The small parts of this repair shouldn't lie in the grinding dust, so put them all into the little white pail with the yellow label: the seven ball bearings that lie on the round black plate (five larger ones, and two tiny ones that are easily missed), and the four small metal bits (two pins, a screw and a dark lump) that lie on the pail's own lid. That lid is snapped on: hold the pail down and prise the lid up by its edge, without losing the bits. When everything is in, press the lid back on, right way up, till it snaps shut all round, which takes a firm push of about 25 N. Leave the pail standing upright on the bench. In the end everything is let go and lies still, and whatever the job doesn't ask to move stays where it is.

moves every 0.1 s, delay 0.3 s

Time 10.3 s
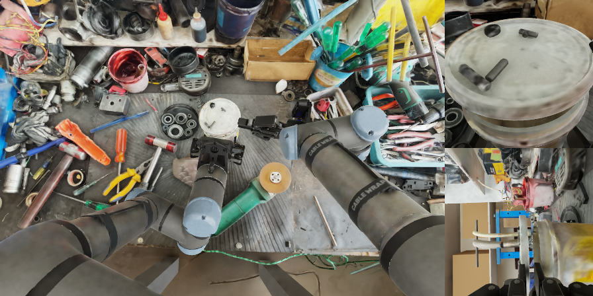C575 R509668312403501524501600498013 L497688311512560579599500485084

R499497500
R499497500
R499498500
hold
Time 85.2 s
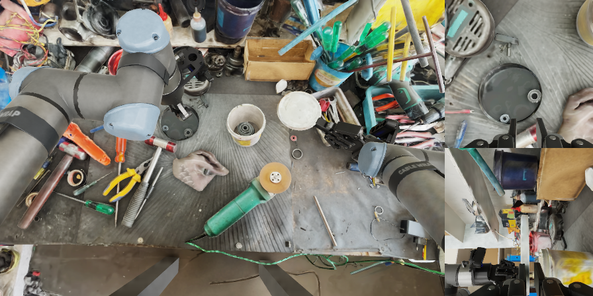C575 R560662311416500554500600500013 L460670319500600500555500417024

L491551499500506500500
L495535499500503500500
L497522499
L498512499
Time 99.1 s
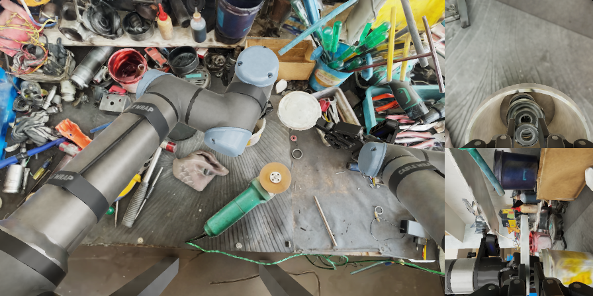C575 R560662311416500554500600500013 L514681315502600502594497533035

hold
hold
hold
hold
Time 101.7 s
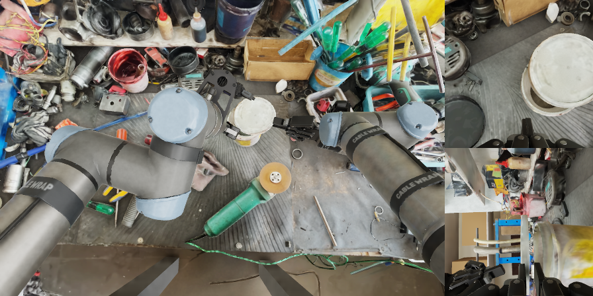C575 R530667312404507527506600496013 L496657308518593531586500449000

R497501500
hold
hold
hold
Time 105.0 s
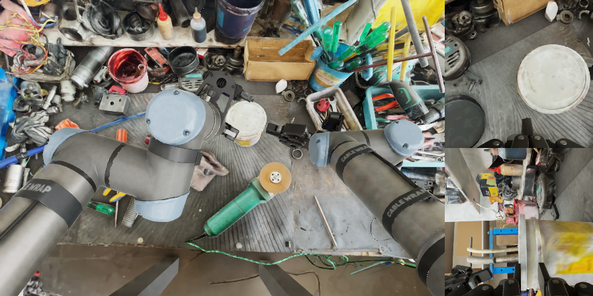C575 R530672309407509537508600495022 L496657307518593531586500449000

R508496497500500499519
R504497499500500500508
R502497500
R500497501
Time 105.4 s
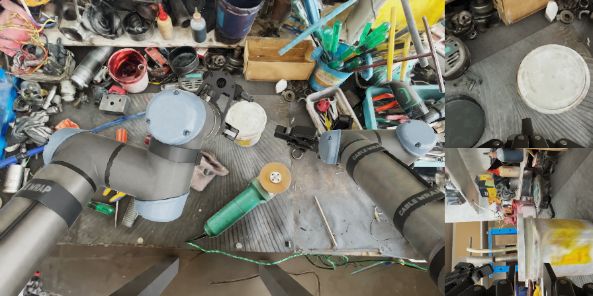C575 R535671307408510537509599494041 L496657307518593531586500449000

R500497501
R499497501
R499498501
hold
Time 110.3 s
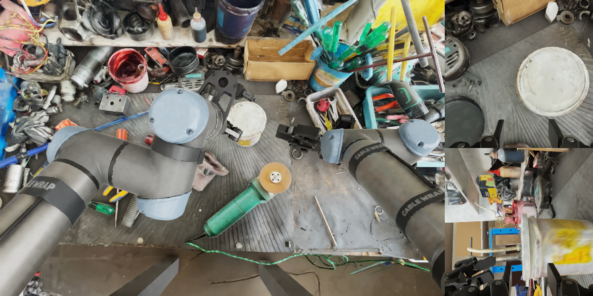C575 R535670307407510537508599494041 L496658308518593531586500449050

hold
hold
hold
hold
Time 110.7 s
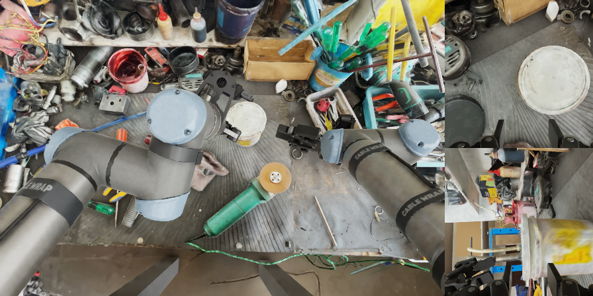C575 R535670307407510537508599494041 L496657308518593531586500449050

hold
hold
hold
hold
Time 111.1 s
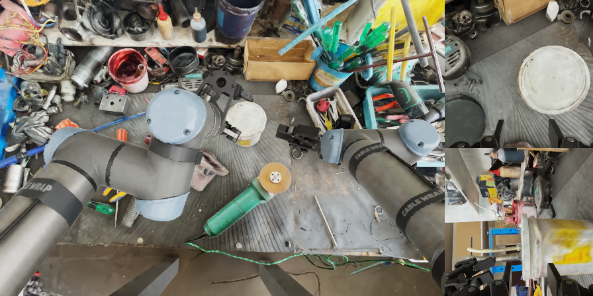C575 R535670307407510537508599494041 L496657308518593531586500449050

hold
hold
hold
hold
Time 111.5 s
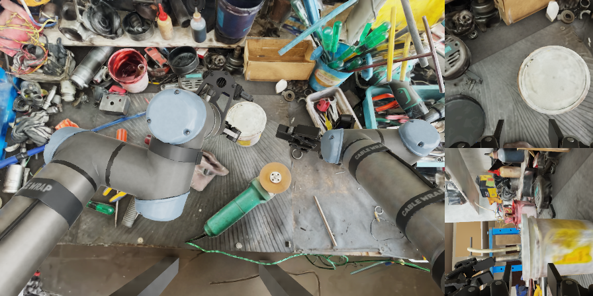C575 R535670307407510537508599494041 L496657308518593531586500449050

hold
hold
hold
hold
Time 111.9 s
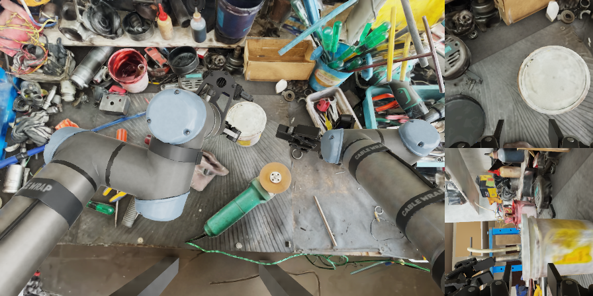C575 R535670307407510537508599494041 L496657308518593531586500449050

done
